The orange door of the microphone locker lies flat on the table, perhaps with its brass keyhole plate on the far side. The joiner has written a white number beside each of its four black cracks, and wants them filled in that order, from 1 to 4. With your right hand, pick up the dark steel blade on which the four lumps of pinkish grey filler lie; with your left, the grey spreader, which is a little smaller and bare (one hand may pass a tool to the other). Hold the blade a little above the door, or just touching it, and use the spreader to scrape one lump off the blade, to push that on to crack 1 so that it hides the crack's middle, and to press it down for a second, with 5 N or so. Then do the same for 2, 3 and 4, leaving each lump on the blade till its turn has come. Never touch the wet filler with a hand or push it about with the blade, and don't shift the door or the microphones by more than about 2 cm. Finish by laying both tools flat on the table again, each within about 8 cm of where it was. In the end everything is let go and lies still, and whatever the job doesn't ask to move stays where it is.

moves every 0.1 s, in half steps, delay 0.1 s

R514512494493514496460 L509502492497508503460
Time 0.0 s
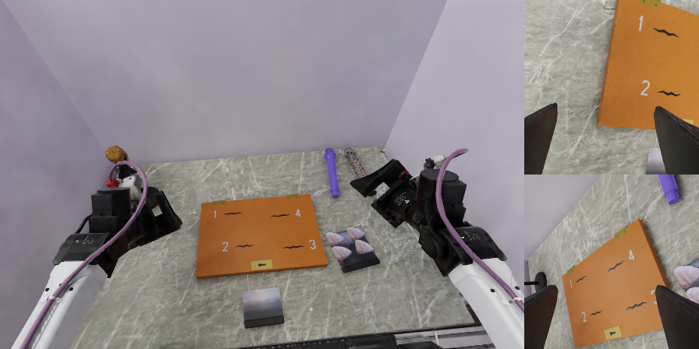C549 R561637348484543589570569480088 L432656339505567574592469522088

R528524489486528492460 L515502484496516507460
R535552473474548482460 L540508464494536515466
R540572457466566473485 L561514447492554521493
R533594443458576467489 L585526429491572524500
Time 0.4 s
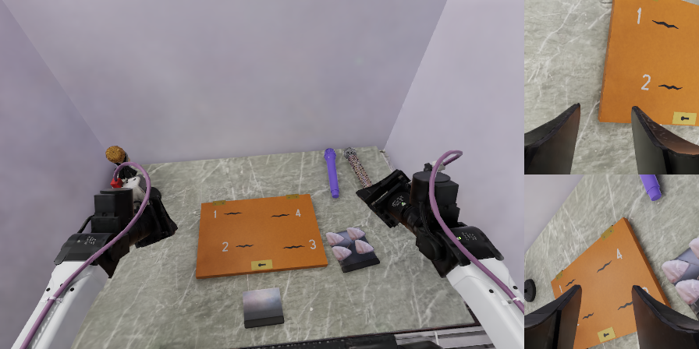C549 R562642346494550586571563469042 L435657337509569572595472516045

R537612436455584462500 L597540418490582528500
R538624434452588459500 L602554413489588532500
R535620431455588456500 L605560412489590532500
R529612436459586455500 L602560413489588532500
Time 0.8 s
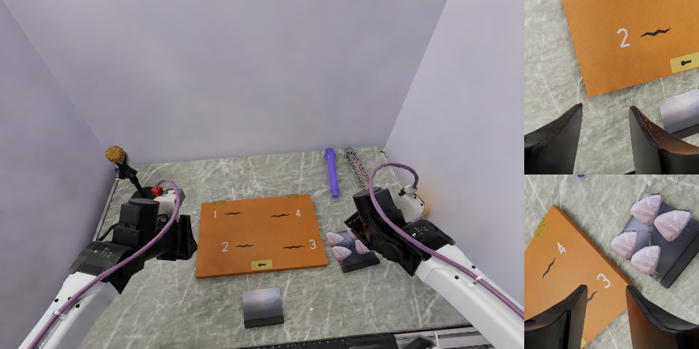C549 R559662336526570567566538435035 L452662326528573562596483478043

R524604440463580454500 L600556415491588531500
R520600452471568458500 L599558416491588531500
R517596463476556462500 L599562418489588532500
R517574478488536471500 L599564416489588532500
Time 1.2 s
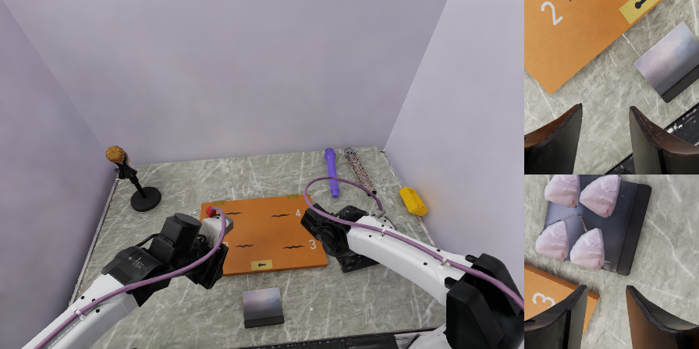C549 R557685328557575533545506411035 L470669313542580543578493437043

R513556491494520477500 L599562416489588530500
R514528496500508485500 L601556419492588527500
R514514496500502487500 L605548426493586523500
R514506496499500489500 L598544443497574516500
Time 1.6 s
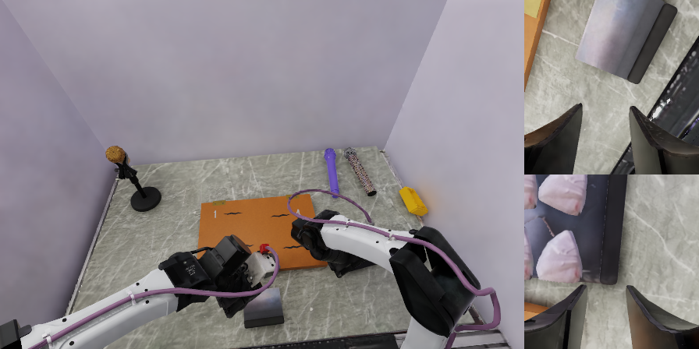C549 R558695327566572522534497406035 L485682298541590516543497410043

R514502494500500487500 L588546455499562510500
R517498492498500487500 L560544474501540504500
R517496492498500487500 L545540488500526500500
R517494492498498487500 L530526498501514496500
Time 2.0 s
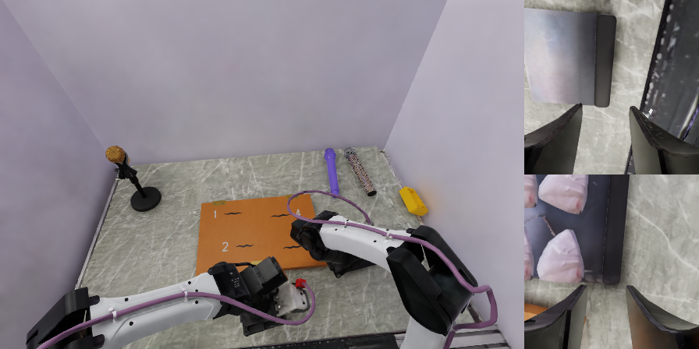C549 R557696327566572522534498406035 L495692289534594502517496402043

R517494492497498489500 L516522501501508498500
R517494492497498489500 L509514498501506498500
R517494492497498489500 L502512494
R512494493498498491500 L500510494498506501500
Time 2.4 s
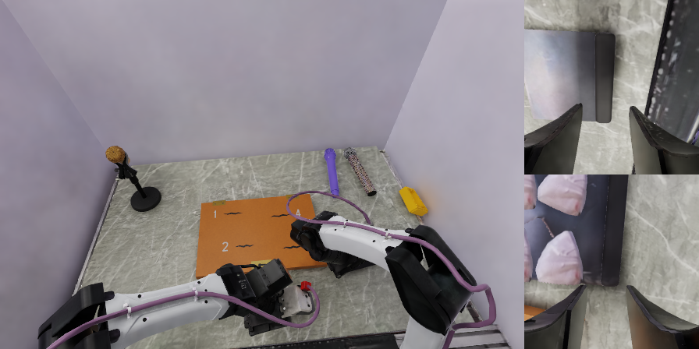C549 R558696327567571522534497406035 L498695290536593502514497401043

R510496495498498493500 L500508494498506501500
R505496497 L500506494498506501500
L500506494
L500506494
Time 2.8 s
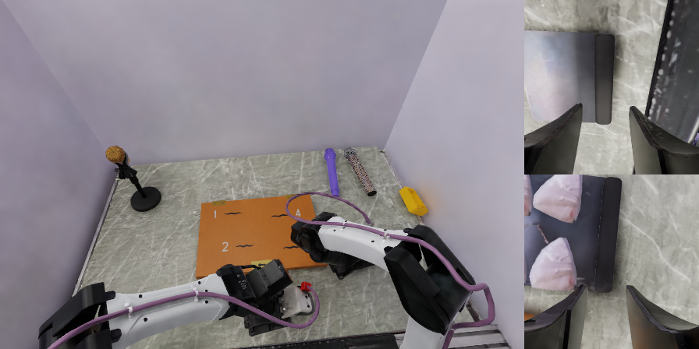C549 R560696326569568522534495406035 L498695290536593502513497401043

L497504495
L499502496
hold
hold
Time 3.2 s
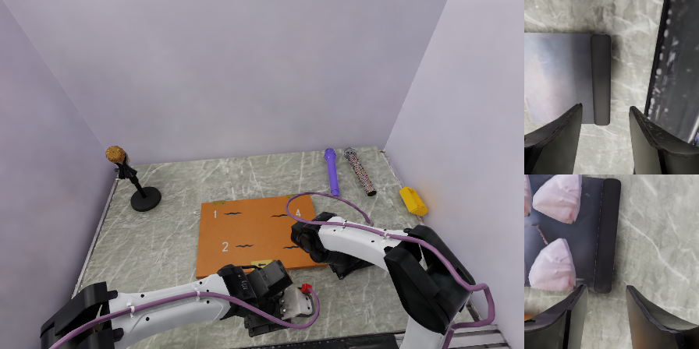C549 R560696326570568522534495406035 L498696289535593500511496401043

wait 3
R496508505501502502500 L499506502
R496514507 L501510504502500499500
R497524510503504503500 L502520509
R497534512505504506500 L503524511502502499500
R495540509505504506500 L504528514
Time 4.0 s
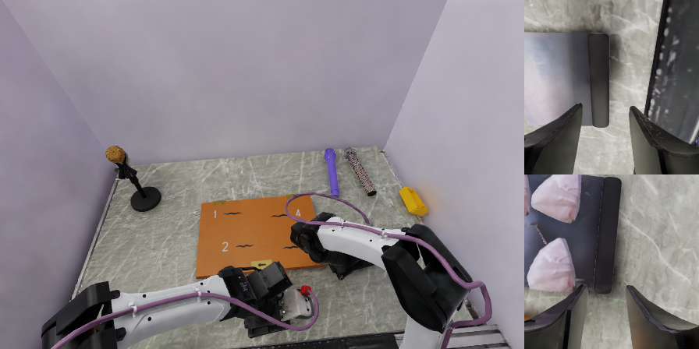C549 R560696326570568521534494406035 L498697289535594500511496401043

R494544505503504505500 L506530514
R495538503501504504500 L504532509
R494532500500504506500 L502532507501500498500
R494522500500504506500 L496526505500498500500
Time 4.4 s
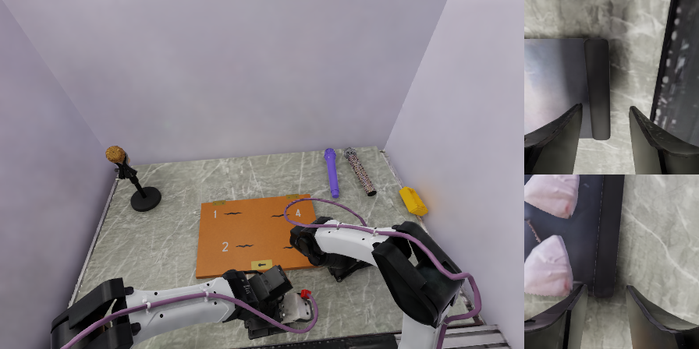C549 R560702326570568521534494406035 L497703289534594499509496400043

R494516500500504506500 L494518505499498502500
R494512500500504506500 L493514504
R494512498500504506500 L491514504
R494510498500504506500 L491514504
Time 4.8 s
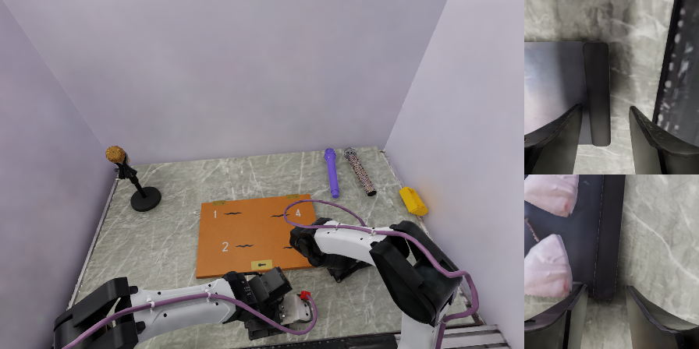C549 R560703326570568521534494406035 L498704289534594499509496400043

R494510498500504506500 L491514504
R496510499500504506500 L491514504
R496508499 L491514504
R496508499 L491514504
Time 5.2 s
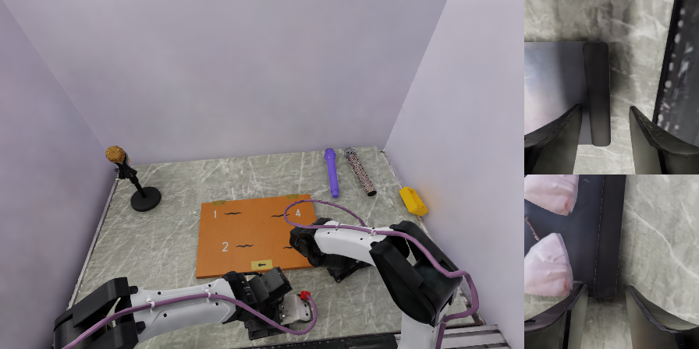C549 R559703326570568521534495406035 L498704289534594499509496400043

R496508499 L491514504
R498508499 L491514504
R496508499499502504479 L491514504499498504470
R498508499499502504479 L491514504499498504470
R499506496497502503484 L489514501497498503478
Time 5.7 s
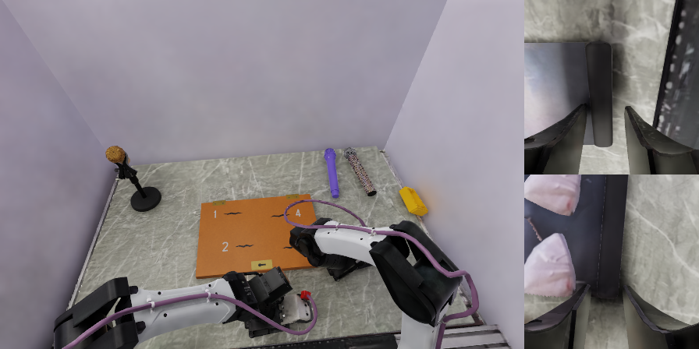C549 R559703327570568522533496406025 L498704289535594500508497400027

R498508493495502503493 L488514499496498505493
R500506494495500503493 L488514499496498505493
R500506494495500503493 L488514499496498505493
R506492500499498496480 L489504501499498504480
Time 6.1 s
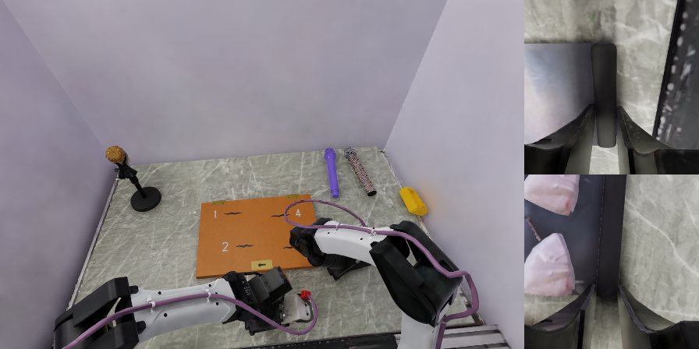C549 R559703327569568522533497406021 L498704290535594500508497400020

R515478506503496488490 L493496504499496502490
R516474509505496489490 L488486505501496504490
R516470511507496490490 L484474506500496506490
R520464510505496489490 L482448503498496506490
R524458509503496488490 L480422503498496506490
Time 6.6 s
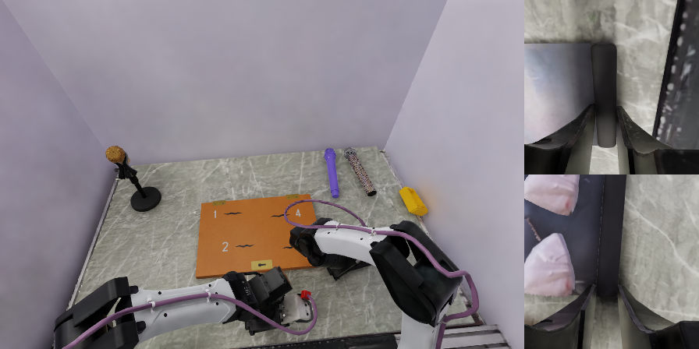C549 R559703327569568522533497406021 L498704289534594500508497400020

R531440509503496488490 L486394504
R536424506502496486490 L500372508
R532404505502494486490 L507362519501490488490
R526388505504492487490 L505362526499484483490
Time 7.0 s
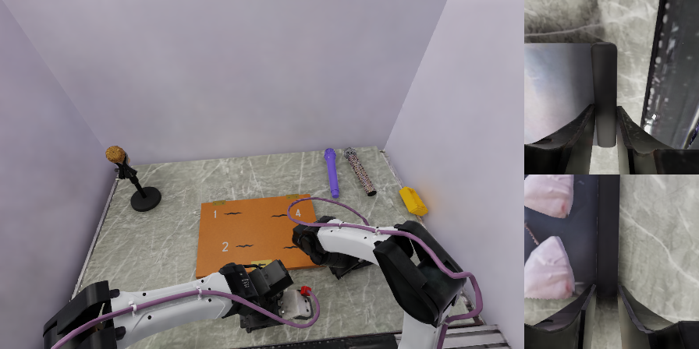C549 R561701326570568520532495405020 L496693289532595498509495400020

R516380515505490489490 L499362554492468469490
R510378524509486490490 L498356579490454457490
R500386535509476490490 L495358611488438442490
R493398544510468488490 L496360628488430434490
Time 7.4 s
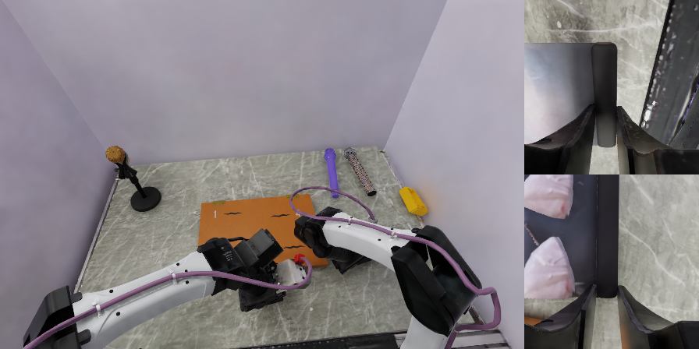C549 R561692327569569521533495406020 L496677299543590501523490403020

R480408561510454486490 L495372638488424428490
R467414576515444486490 L501378648489422424490
R453416597521432485490 L503376655492420421490
R440414612527424487490 L503372661496420420490
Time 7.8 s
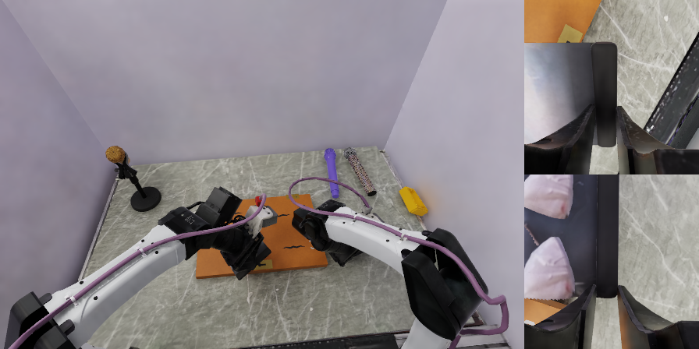C549 R558687331565571528548491412020 L491666319562577516555472421020

R424410624531416488490 L500370665499418418490
R416406632532412491490 L495370667498418420490
R414404631534412489490 L488376669496418420490
R411406628534412491490 L482380670494418419490
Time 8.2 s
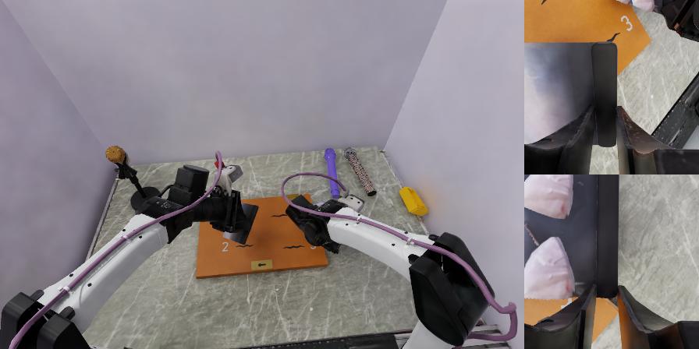C549 R549685343549571551577492436020 L488655342571557541570449450020

R407410619531410494490 L475378670496416420490
R406412614530410496490 L469372670498414420490
R405410612530408498490 L462366672500410421490
R408410615531410501490 L455358674505408420490
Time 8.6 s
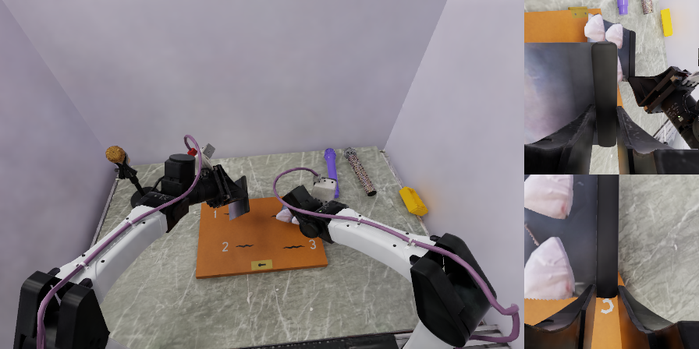C549 R537683355524570568596491475020 L484650363565543563564424485020

R408412615531410501490 L453368674508408421490
R401414617529410500490 L451384669508410423490
R394416619529408502490 L457418648509422434490
R391410618530406505490 L463444627510434445490
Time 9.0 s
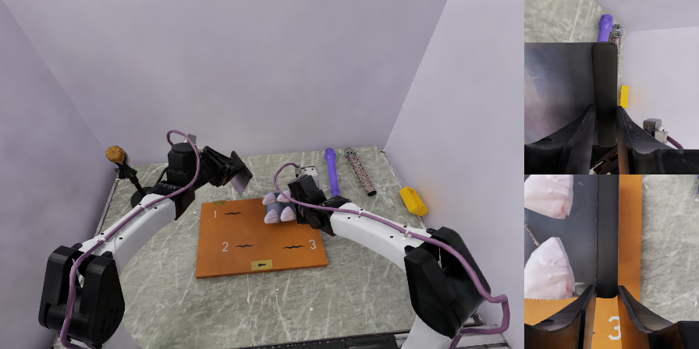C549 R530683363500571570599490511020 L480645383549533581543410510020

R393414617531408507490 L475464586514454460490
R398420614531410507490 L485470558518470474490
R411436605531424509490 L489462536520482483490
R425450593527438508490 L493462523520490489490
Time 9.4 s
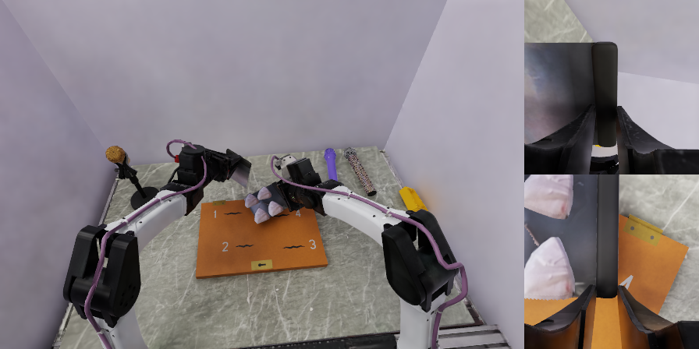C549 R519684376472573563586491549020 L476652397533532589524406525020

R447460568523460507490 L496464515517492490490
R462460553523476507490 L496464513515492492490
R471444544524486509490 L496460513514492494490
R475426543526492512490 L496454513514492494490
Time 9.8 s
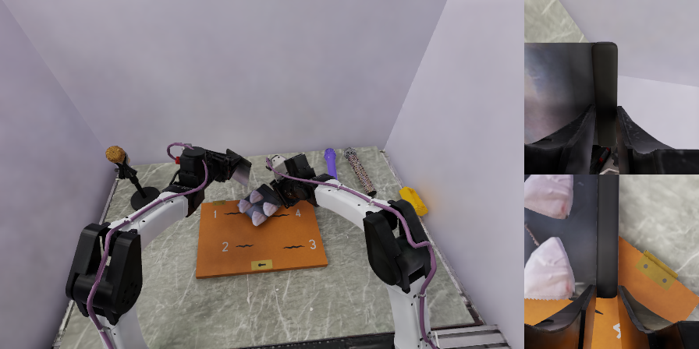C549 R513691383459574553573491568020 L476653398532530590522405523020

R475416543528494512490 L496452513514492494490
R475416543527496514490 L497454512515492492490
R476416545527496514490 L497454512514494494490
R477416543527496514490 L498460508512496495490
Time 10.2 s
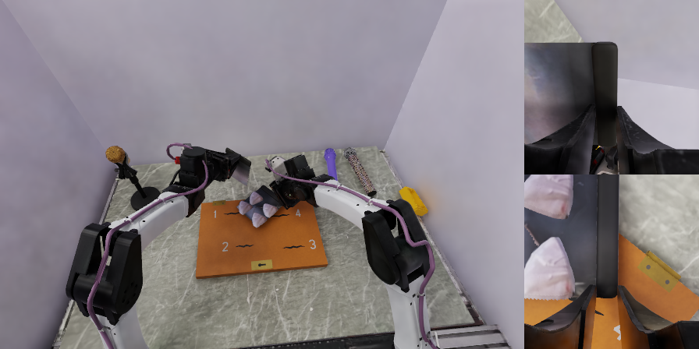C549 R513692382459574553572491569020 L476651398531528591521405522020

R477418543526496512490 L498470506509498496490
R481428538524498511490 L499476502507500498490
R486444527518498509490 L500480500
R492466512511500505490 L501484498
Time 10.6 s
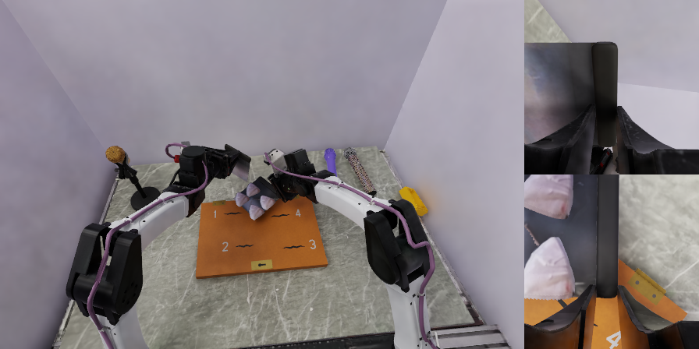C549 R511686387456569557571489569020 L476649399530524592519404519020

R499480502 L501488498
R501484498 L501488498
R502486499 L501488498
R502486499 L501488498
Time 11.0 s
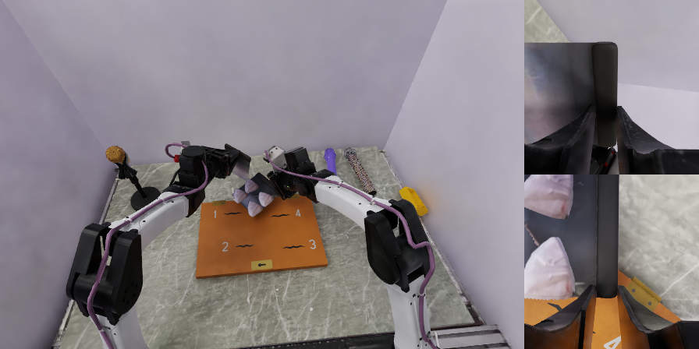C549 R509684388454566559571488569020 L476649400530524592519404519020

R502490499 L501488498
R501496498 L501488498
R502504499 L501490498
R502510499 L501490498
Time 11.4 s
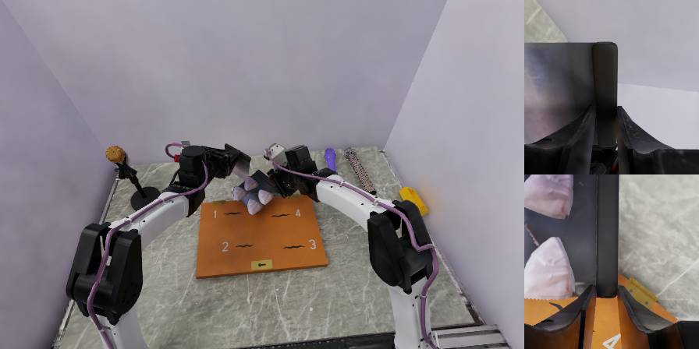C549 R509681388453565560571488569020 L476648400530523592519404518020

R502510499 L501492498
R502510499 L500496500
R502510499
R501510498 L500506500
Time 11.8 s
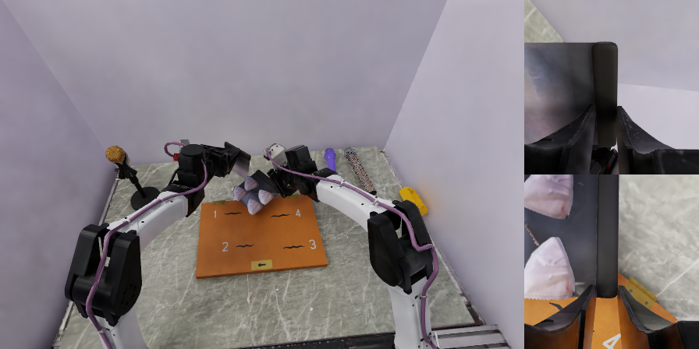C549 R509681389453565560571487569020 L476647399530522593518403517020

R501508498 L500508500
R501508498 L500506500
R501508496 L498506499
R501508496 L500508500
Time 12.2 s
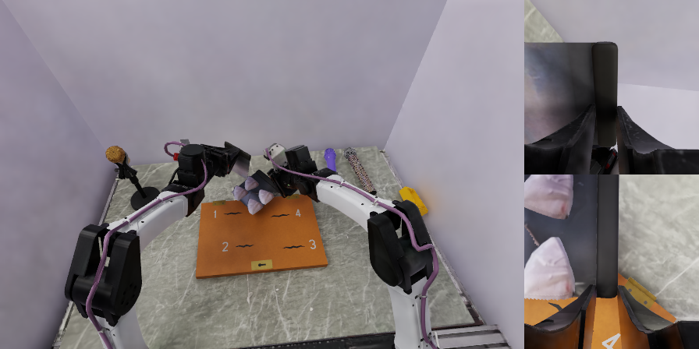C549 R510681389454565561572487569020 L476646399530522593518403517020

R499514496498498501490 L499500498496500501490
R498522493498496506490 L499494498493500502490
R500540494496494507490 L499468498493498502490
R502558492496494507490 L499440498
R504564495496494507490 L501454496502498501490
R502570499498496506490 L503480497506498500490
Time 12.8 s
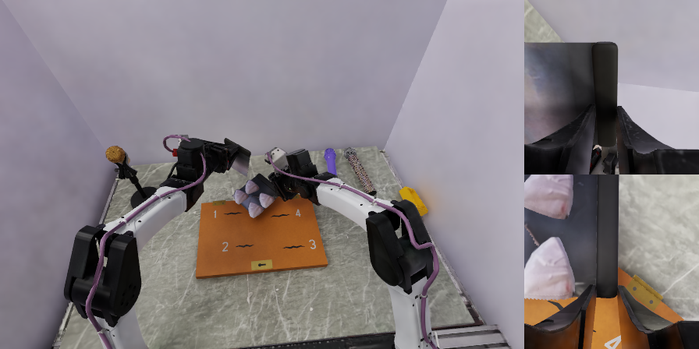C549 R510684388453565559571489569020 L476643400530524592519404519020

R499566498497496503490 L506550495
R497564495495496503490 L508608500
R497556497493496502490 L506636500
R497552495494496500490 L503638505493498502490
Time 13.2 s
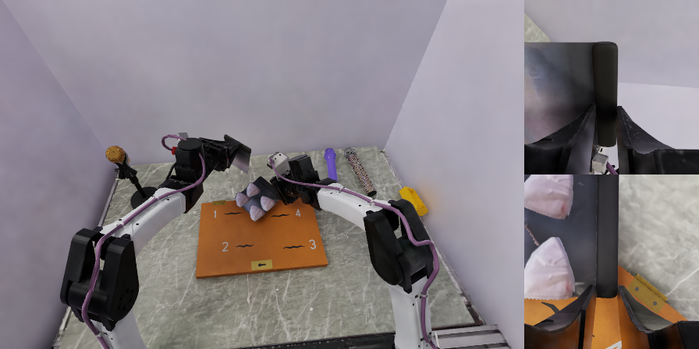C549 R511689387452564560571489569020 L476639399531519593518403514020

R498548493492496500490 L502624513495496503490
R500546494492498500490 L506610514
R500546494492498500490 L509604513
R500546494492498500490 L509604511495498503490
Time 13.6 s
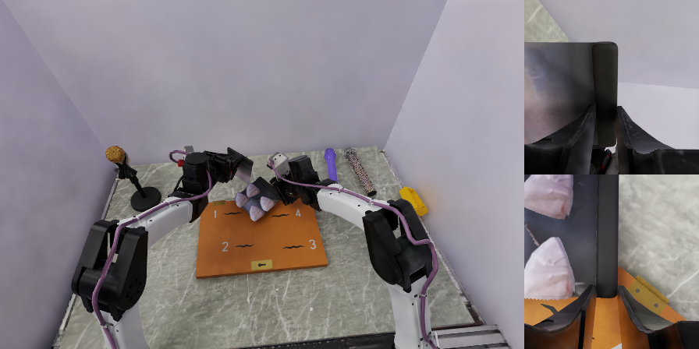C549 R511690388451564560571489569020 L477654400531520593518403515020

R500544492492498500490 L507602506491498504490
R502532492494498500490 L501596502489498503490
R501514496 L499580498491496504490
R499496502 L499568496493496504490
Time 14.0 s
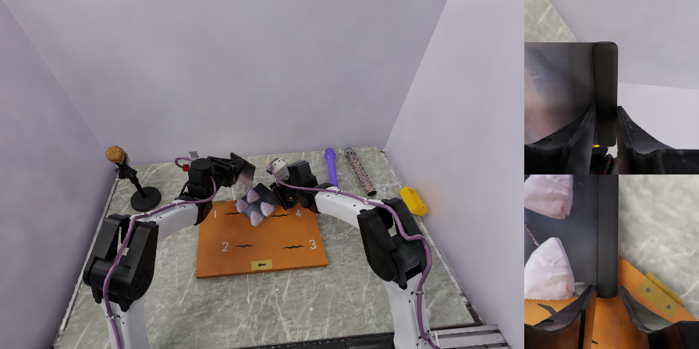C549 R511696386451566557570491570020 L479661401531521593518403516020

R499496502 L499562496493496504490
L499560498491498504490
L497562497491498504490
L497564497491498504490
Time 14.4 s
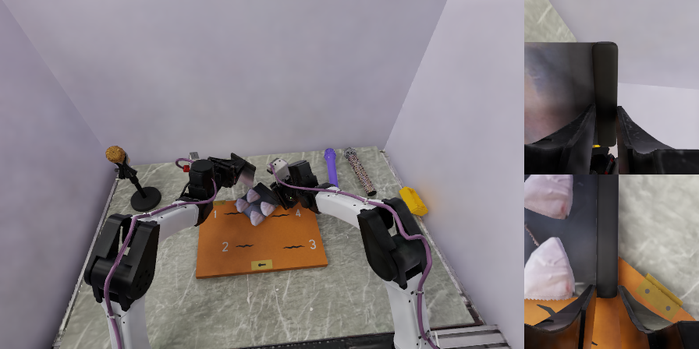C549 R511696387451566557570491570020 L479661401531520593518403515020

L497560495491498504490
L497544497493498504490
L498514499
L501490502
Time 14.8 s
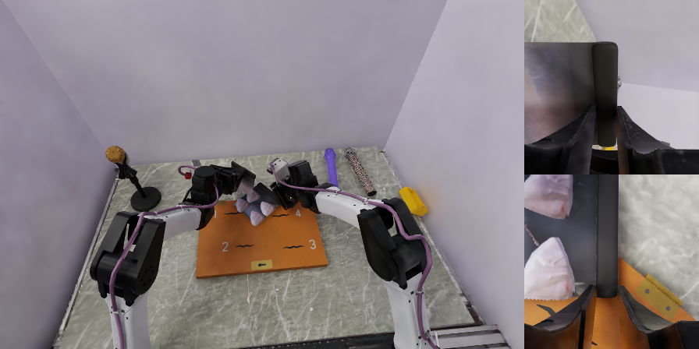C549 R511696387451566557570491570020 L478670400530526592520404521020

L502486501
L502486501
L502488501
L500488500
L500488500
L499488502
L500488500
L500488500
L500488500
L500488500
L499490502
L499490502
L500490500
L499490502
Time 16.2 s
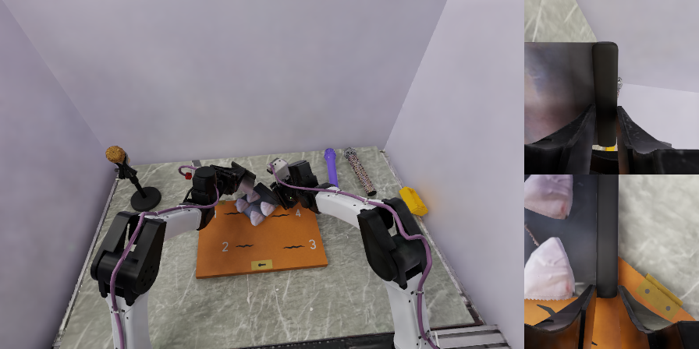C549 R511696387451566557570491570020 L478671401530526592520404520020

L500490500
L500490500
L499492502
L499496502
hold
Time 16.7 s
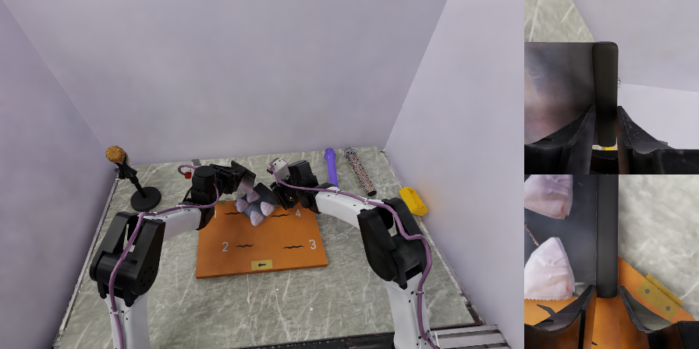C549 R511696387451566557570491570020 L478669400530525592520404520020

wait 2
L498506501499500496490
L496514501500500494490
L492528500498500491490
R500500500 L492544498496500491490
L493564496492500493490
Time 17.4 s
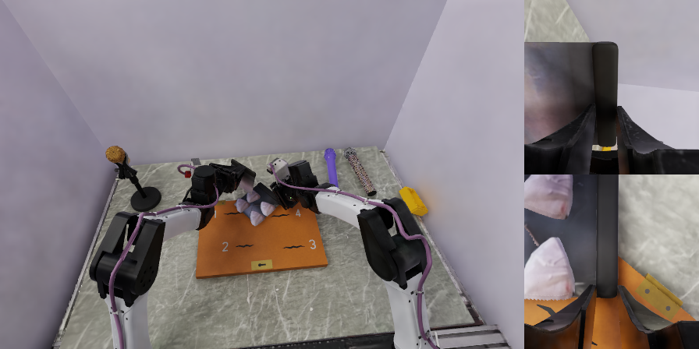C549 R511696387451566557570491570020 L479667401530522593519403517020

L490588493487500496490
L488612490479500500490
L486626485475498501490
L486620485474498503490
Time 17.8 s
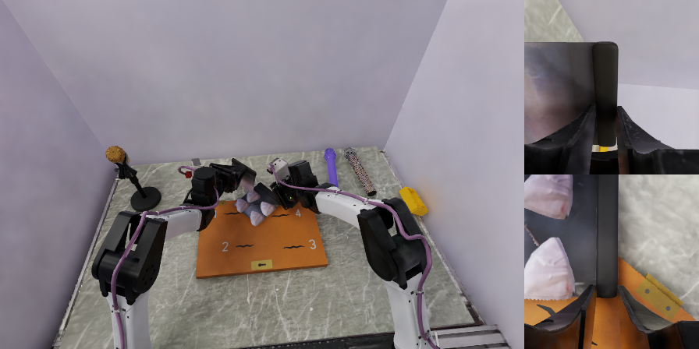C549 R511696387451566557570491570020 L479669401531520593518403515020

L484608483474498503490
L486590483479500500490
L485582481481500501490
L481582472481502501490
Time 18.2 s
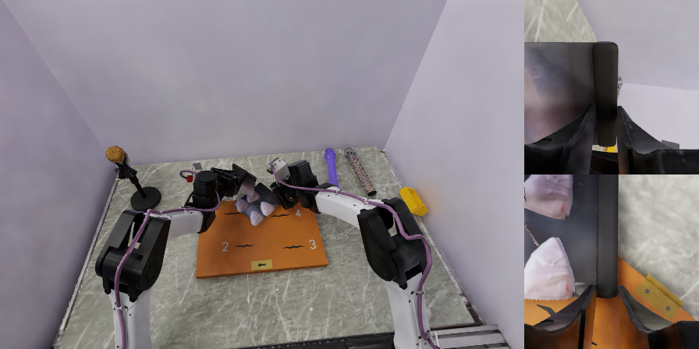C549 R511696387451566557570491570020 L479674400530524592519404518020

L478576467481504501490
L476566455485508502490
L473554448487512500490
L470550437489516503490
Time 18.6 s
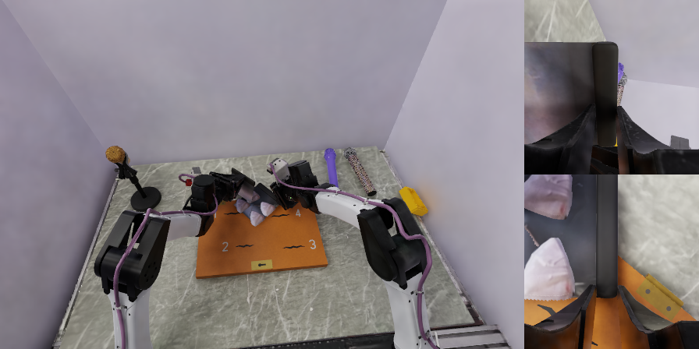C549 R511696387450565557570492571020 L477677398532525591519404520020

L469540435491520504490
L470536437492520506490
L472534440492520506490
L479532452494514505490
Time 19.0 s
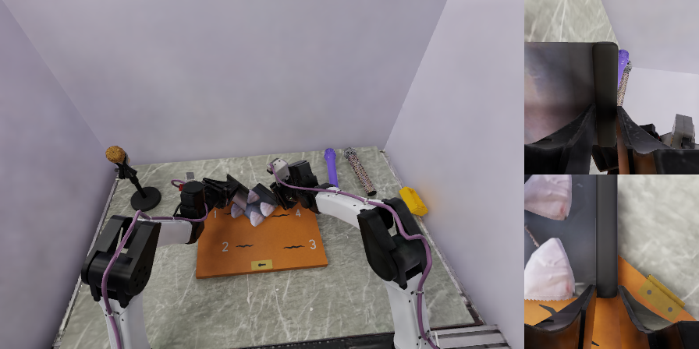C549 R510696386450565557570492571020 L473678391538526589521404519020

L483528460495512503490
L489520474498508501490
L491516481498504499490
L493508488499502498490
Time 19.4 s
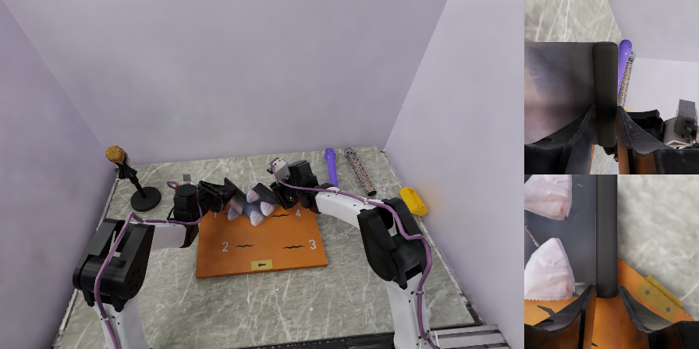C549 R511696387450565557570491571020 L471678387542526587523404517020

L493500490501502496490
L494494492
L494492492499500498490
L496484486497498495490
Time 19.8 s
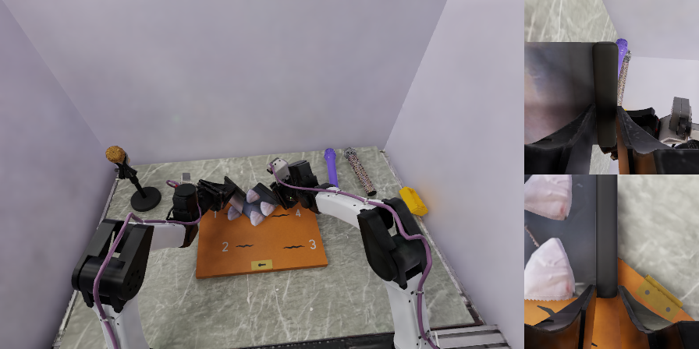C549 R511696387450565557570491571020 L471676387543523587522404515020

L499480483497496495490
L509488463494498492490
L518506445490498491490
R506498500498498499490 L519534441486500492490
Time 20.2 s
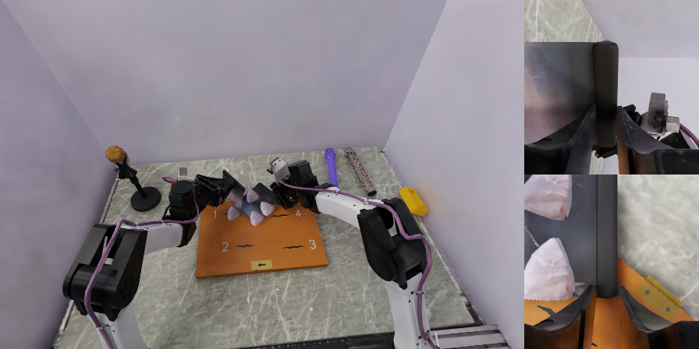C549 R511696387450565557570491571020 L471668386543518589521403509020

R510496503 L523546448488502492490
R520490510497498497490 L513558468489500495490
R530484517 L502566480488498497490
R533468522 L498574485486496498490
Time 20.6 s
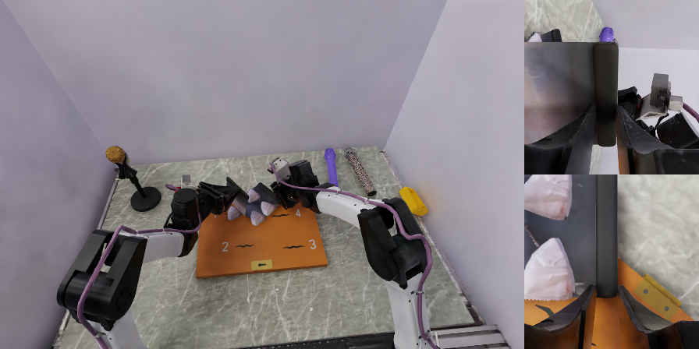C549 R511696387450565557571492570020 L475669380545519587519402511020

R528454525 L496588484479498500490
R514446523 L495616476468498503490
R501442519503496503490 L493636467458498507490
R491456510503494505490 L490638462456498508490
